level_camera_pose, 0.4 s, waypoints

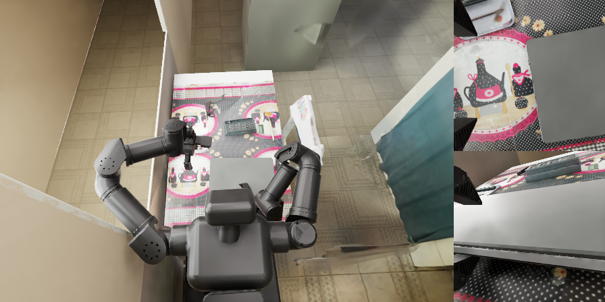R 62 1253 419, -41 53 75, 0 81 -58, 66. L -189 1139 543, 1 100 0, -17 0 -99, 104. Camera 1301, -1 89 46, 100 1 0
R515813355459553575500581442066 L453785386501600500483500401104

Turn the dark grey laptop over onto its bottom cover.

R519814349459552575500582443066 L453785386501600500483500401103
